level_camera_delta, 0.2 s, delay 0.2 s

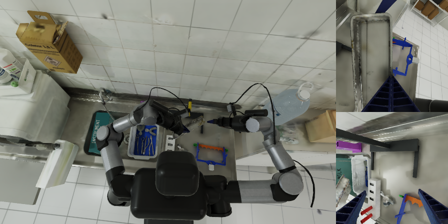R 288 974 312, -52 78 34, 83 56 -1, 92. L 127 944 254, 78 60 -17, 15 -43 -89, 3. Camera 1326, 1 93 37, 100 -1 0

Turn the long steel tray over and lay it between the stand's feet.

R500500500500500500501 L478546498539517526497
